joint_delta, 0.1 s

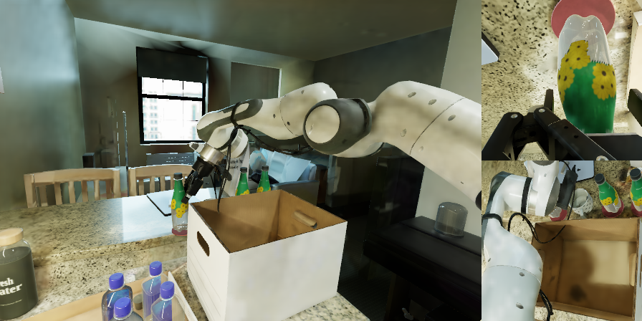R joints 5 60 10 -51 27 121 -82, 806 259 240, 9 53 -84, -98 17 0, 76. Camera -7 479 549, 86 -48 -19, -48 -87 4

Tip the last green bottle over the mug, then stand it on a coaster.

R498488498482499502499506
